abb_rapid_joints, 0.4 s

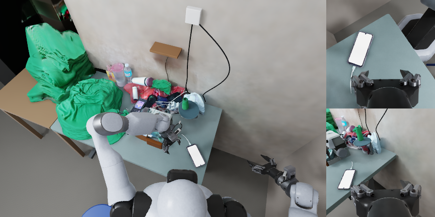R joints -132 50 109 122 51 -35 -54, 296 -447 239, 75 31 -59, 37 -93 -1, 90. L joints 117 72 -68 -102 -48 -5 41, 387 1 115, -14 -27 -95, -67 74 -11, 90. Camera -84 42 1304, 55 3 -83, 3 -100 -2
T_ROB_R: MoveAbsJ [-131.8,50.1,108.8,122.3,51.5,-35.4,-54.1], vmax, fine, tool0;
T_ROB_R: g_MoveTo 89.8;
T_ROB_L: MoveAbsJ [116.7,72.0,-67.6,-101.8,-48.3,-4.8,40.9], vmax, fine, tool0;
T_ROB_L: g_MoveTo 89.8;

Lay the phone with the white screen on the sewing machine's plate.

T_ROB_L: MoveAbsJ [140.1,84.8,-90.0,-79.5,-28.4,-3.3,60.5], vmax, fine, tool0;
